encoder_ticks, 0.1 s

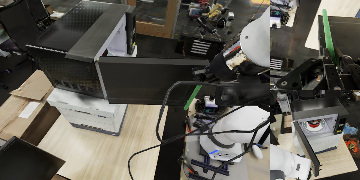R joints -33 -72 27 -131 7 79 53, 231 39 524, 14 -39 -91, 94 34 0, 14. Camera 345 390 863, 19 -58 -79, -95 -32 0
1677,1226,2355,555,2132,2944,2654,14

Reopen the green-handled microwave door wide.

1650,1235,2378,583,2140,2915,2709,0
